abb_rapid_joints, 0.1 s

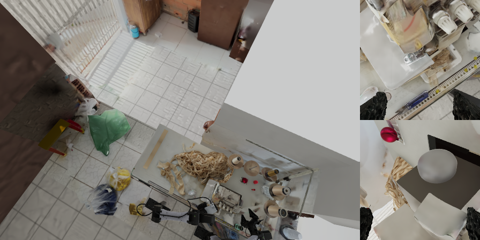R joints -55 101 71 -60 -56 33, 296 -405 134, 68 47 -56, -70 19 -69, 85. L joints -68 93 95 -64 -18 -29, 196 -110 239, 45 -30 -84, -57 -82 -1, 59. Camera 200 122 1762, 32 16 -94, 46 -89 0
T_ROB_R: MoveAbsJ [-54.9,101.0,71.1,-59.7,-55.9,33.5], vmax, fine, tool0;
T_ROB_R: g_MoveTo 85.3;
T_ROB_L: MoveAbsJ [-68.1,93.3,95.4,-63.8,-17.7,-28.6], vmax, fine, tool0;
T_ROB_L: g_MoveTo 58.9;

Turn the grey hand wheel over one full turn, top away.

T_ROB_R: MoveAbsJ [-54.7,102.2,71.6,-59.9,-55.7,33.9], vmax, fine, tool0;
T_ROB_R: g_MoveTo 86.2;
T_ROB_L: g_MoveTo 59.7;
